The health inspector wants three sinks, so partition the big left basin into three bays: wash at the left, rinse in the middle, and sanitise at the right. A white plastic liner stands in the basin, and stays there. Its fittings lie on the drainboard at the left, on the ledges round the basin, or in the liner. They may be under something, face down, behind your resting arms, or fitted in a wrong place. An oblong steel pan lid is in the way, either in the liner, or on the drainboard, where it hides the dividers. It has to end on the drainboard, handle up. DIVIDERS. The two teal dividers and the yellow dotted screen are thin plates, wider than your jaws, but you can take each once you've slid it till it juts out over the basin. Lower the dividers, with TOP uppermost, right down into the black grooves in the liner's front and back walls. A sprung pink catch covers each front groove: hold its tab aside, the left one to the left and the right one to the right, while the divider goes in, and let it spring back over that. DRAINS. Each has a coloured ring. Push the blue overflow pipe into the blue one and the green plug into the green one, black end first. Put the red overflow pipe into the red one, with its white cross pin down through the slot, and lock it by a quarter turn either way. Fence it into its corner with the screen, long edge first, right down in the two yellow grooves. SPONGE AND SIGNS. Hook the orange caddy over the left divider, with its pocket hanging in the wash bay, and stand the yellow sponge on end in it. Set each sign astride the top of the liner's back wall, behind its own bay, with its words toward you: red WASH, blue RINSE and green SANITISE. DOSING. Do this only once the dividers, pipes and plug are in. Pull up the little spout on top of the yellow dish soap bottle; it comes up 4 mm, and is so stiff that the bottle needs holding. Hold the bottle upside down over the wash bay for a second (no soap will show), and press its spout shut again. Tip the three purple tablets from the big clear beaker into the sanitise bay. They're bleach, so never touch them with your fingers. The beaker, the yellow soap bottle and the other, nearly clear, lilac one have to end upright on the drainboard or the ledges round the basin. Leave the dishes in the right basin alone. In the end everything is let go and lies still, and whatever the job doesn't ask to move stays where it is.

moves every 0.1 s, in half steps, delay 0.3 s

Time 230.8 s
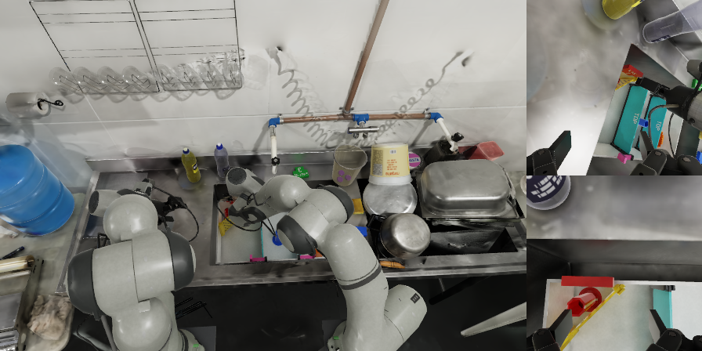C556 R474817432497596528600501507086e534684342 L420773394550580533573441534079e440644297

R544496470505496502500
R540494477504498500500
R546496470504498500500
R562494461506496499500
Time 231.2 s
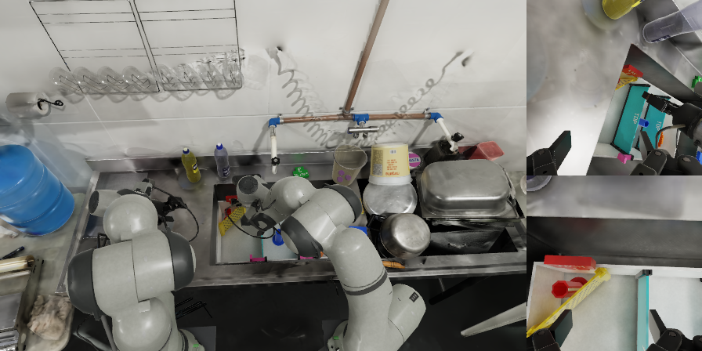C556 R485815424496594533599501510086e536676337 L420773394550580533573441534079e440644297

R545494472
R541494478
R549496477500498500500
R567494469
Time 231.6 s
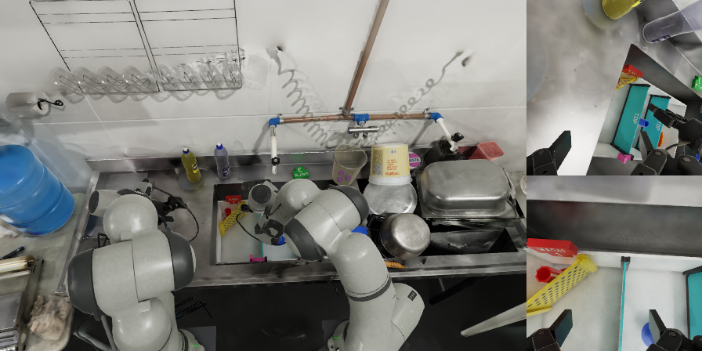C556 R494814419495593535599501512086e538671333 L420773394550580533573441534079e440644297

R549494477
R543496484500496500500
R551498483497496499500
R570496477
